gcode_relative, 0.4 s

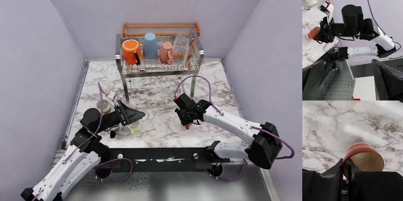R 179 -149 80, 29 10 -95, 42 -90 3, 7. L 137 87 287, 48 -88 -3, -27 -18 95, 87. Camera -113 42 855, 49 -1 -87, -1 -100 0

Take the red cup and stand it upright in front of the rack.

T1 G91 G1 X0.0 Y-0.3 Z0.3 A-0.1 B-0.1 C0.0 S0.0
T2 G91 G1 X0.9 Y0.2 Z0.8 A0.0 B0.0 C0.0 S87.8
